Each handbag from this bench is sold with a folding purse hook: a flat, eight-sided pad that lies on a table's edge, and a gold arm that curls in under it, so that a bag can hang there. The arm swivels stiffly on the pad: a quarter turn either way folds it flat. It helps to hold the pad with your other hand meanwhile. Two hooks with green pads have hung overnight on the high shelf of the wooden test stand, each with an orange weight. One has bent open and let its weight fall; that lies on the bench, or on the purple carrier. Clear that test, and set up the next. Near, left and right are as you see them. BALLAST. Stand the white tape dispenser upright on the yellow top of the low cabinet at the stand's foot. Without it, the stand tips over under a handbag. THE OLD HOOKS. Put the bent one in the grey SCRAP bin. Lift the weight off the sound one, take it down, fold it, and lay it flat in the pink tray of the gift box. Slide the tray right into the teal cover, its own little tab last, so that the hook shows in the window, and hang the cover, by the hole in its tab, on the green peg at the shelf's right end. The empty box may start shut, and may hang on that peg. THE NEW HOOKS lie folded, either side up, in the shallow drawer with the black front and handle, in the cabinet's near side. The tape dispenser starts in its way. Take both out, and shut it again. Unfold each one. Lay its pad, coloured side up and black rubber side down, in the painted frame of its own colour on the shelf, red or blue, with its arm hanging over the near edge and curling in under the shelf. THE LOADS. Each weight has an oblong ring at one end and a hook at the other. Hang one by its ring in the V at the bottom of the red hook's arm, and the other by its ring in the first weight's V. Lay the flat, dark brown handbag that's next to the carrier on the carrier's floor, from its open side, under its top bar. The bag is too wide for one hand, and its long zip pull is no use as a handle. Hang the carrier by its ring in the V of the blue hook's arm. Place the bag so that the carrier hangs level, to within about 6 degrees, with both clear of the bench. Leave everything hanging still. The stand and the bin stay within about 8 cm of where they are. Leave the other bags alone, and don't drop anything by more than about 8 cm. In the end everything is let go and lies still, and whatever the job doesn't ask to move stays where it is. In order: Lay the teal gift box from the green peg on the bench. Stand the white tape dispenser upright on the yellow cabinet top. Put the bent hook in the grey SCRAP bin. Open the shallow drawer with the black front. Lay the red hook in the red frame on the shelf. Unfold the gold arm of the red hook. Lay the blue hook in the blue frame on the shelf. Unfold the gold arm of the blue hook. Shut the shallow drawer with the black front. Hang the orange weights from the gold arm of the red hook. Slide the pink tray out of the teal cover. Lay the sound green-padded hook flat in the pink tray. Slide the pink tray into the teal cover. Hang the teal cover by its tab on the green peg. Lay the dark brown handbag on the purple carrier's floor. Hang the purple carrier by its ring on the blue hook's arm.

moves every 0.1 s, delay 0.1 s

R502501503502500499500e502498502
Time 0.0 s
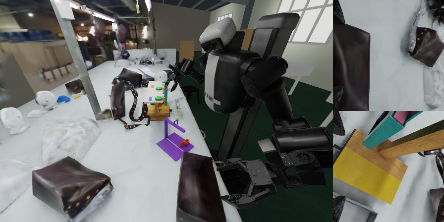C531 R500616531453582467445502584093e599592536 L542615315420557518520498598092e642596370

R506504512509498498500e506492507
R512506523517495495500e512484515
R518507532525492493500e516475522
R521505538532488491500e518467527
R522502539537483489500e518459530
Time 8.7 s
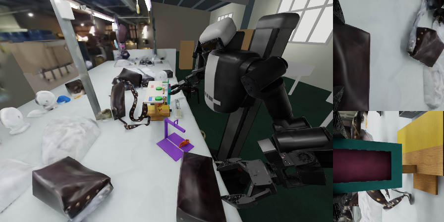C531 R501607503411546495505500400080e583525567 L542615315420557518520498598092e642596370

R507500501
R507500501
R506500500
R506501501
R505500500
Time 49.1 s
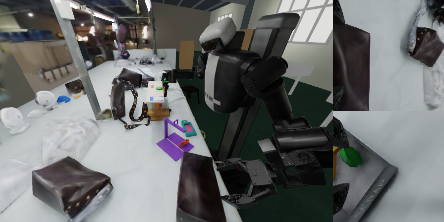C531 R484652570477597497563512423057e577579553 L542615315420557518520498598092e642596370

R499489501
R499489501
R500487499
R499483500
R499483500
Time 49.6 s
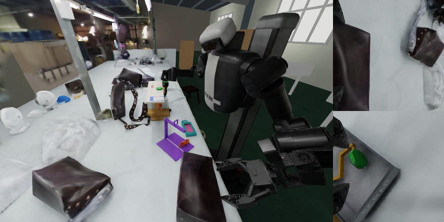C531 R484646570477597497563512423057e577577555 L542615315420557518520498598092e642596370

R499489501
R499495501
hold
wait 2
R501500501502498500500e503500500
R504502505507493500500e509499500
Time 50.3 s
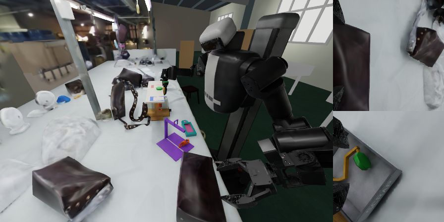C531 R483643571477597498564513424057e579575556 L542615315420557518520498598092e642596370

R508505508514486500500e517497501
R513507508520479499500e525495501
R517507502523473498500e531492501
R519506494524468497500e535488501
R522505483525464496500e538483501
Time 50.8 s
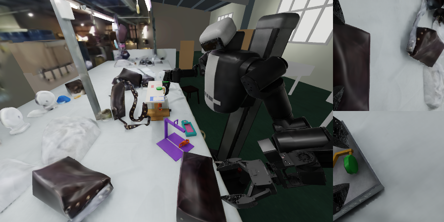C531 R489644573471592525589536472057e591570557 L542615315420557518520498598092e642596370

R525504472523461495500e538479501
R529506460520459494500e537475501
R533507454518460493500e534472500
R538508450514462492500e530471500
R540508451511466491500e525471499
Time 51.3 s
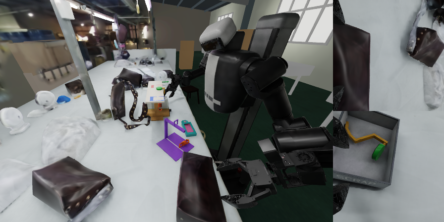C531 R503646552458586530584525548057e606560557 L542615315420557518520498598092e642596370

R538506460509472492500e520474499
R530505469505479494500e514480499
R520504481503488496500e508487499
R509501493501495498500e503495500
R503501497
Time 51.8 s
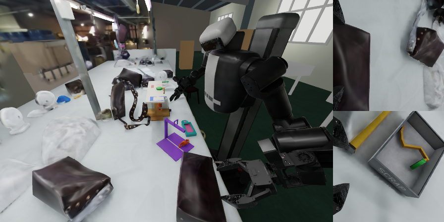C531 R513647542457586525570514570057e612552557 L542615315420557518520498598092e642596370

hold
hold
hold
R497500500502496501500e496496503
R488498498508483502500e483483513
R481500488513467502500e465470522
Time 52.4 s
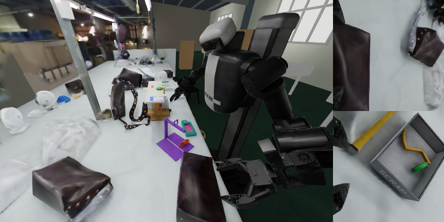C531 R511647541452584524562513578057e607549560 L542615315420557518520498598092e642596370

R482507469513455500500e450466525
R493517451510451498500e444471521
R505521445506457497500e448481514
R511518459502472496500e464491507
R508510483500488497500e485497503
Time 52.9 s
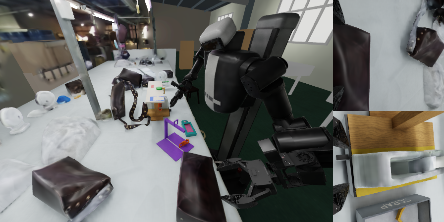C531 R508653519444583496494501600057e588538567 L542615315420557518520498598092e642596370

R502503498
hold
hold
hold
R499506501501500500471
R498512501501500500471
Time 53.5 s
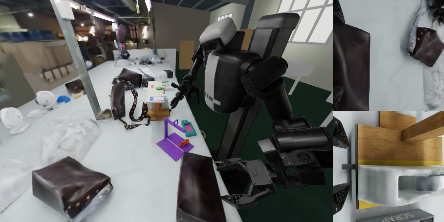C531 R508654519444583496493500600052e584538568 L542615315420557518520498598092e642596370

R498515500500500500476
R498512500500500500491
R498510500
R498509500
R499508500
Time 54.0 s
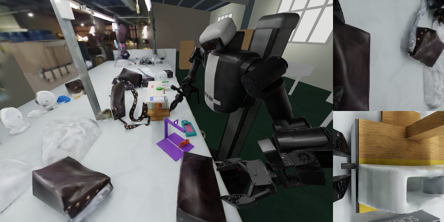C531 R507659519444583496492500600028e578540568 L542615315420557518520498598092e642596370

R499507500
R499505500
R499503500
R500501500500500500471
R499500500500500500471
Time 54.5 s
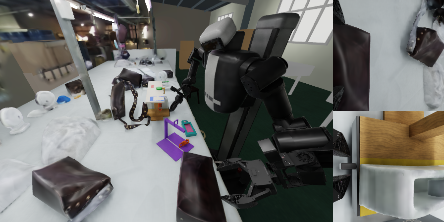C531 R507662519445583496492500600015e574541568 L542615315420557518520498598092e642596370

R499500501500500500480
R499500500500500500490
R499500500500500500490
R499500500500500500490
R505500500
R511500501
R516500501
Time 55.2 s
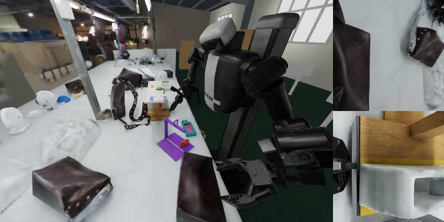C531 R509662519444583496492500600010e576541568 L542615315420557518520498598092e642596370

R517500501
R517500501
R517500500
R517500500
R517500500
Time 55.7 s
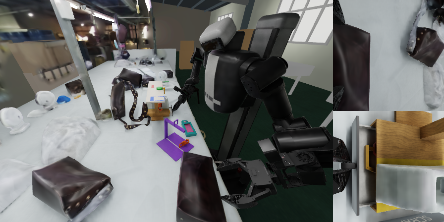C531 R516662520444583496492500600010e580539568 L542615315420557518520498598092e642596370

R512500500
R512500500
R514500500
R517500501
R517500501
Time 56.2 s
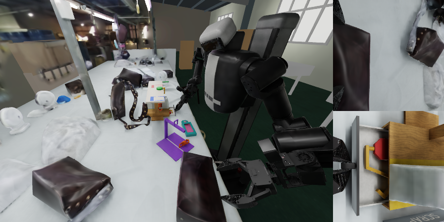C531 R523662520444583496492500600010e584538568 L542615315420557518520498598092e642596370

R517500500
R517500500
R517500500
R517500501
R513500500
